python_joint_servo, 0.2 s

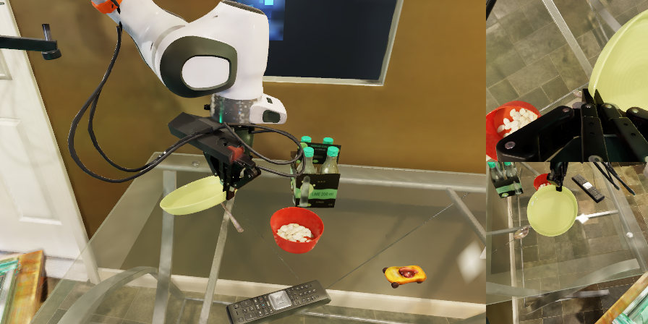R joints 33 11 -21 -128 11 135 -24, 516 122 151, -7 5 -100, -48 88 8, 3. Camera 341 -380 543, 33 79 -52, 93 -38 1
arm.servo_j([0.577, 0.195, -0.373, -2.226, 0.185, 2.353, -0.415])
arm.gripper.move(0.003)

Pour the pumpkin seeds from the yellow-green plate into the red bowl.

arm.servo_j([0.508, 0.234, -0.270, -2.353, 0.567, 2.403, -0.744])
arm.gripper.move(0.000)
